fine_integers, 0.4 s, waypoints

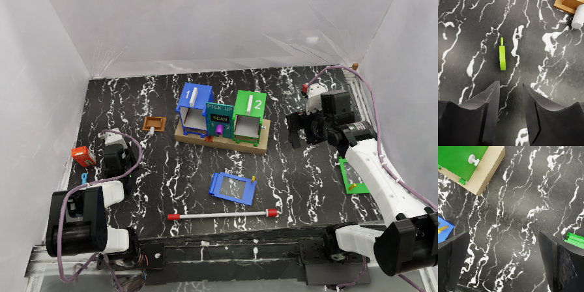R 312 -231 200, 67 23 -71, 33 -94 0, 89. L 322 357 46, 81 24 -53, 31 -95 4, 27. Camera -184 18 967, 51 1 -86, -2 -100 -3
31167,-23086,20005,-27528,-4753,-11360,8903,32237,35688,4583,-26106,-4436,-14586,2663

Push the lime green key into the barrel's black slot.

31168,-23086,20006,-27528,-4753,-11360,8940,32278,36523,5225,-25253,-4805,-14989,2700
